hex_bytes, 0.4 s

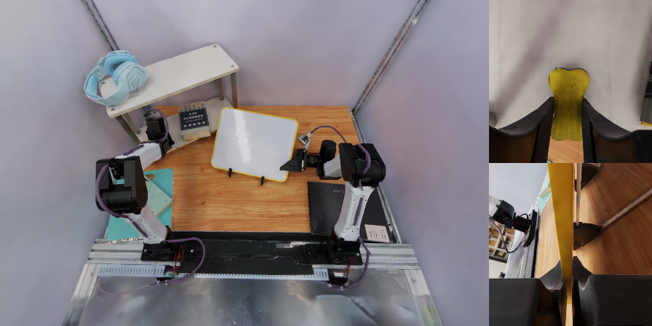R 162 798 455, -99 4 12, 10 84 54, 4. L -377 761 578, -36 57 73, 90 0 44, 23. Camera 861, -1 86 51, 100 1 0

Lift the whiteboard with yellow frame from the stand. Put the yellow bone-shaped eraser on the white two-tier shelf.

800800800800800800FFF8507FD8C47F17DF7FBC97
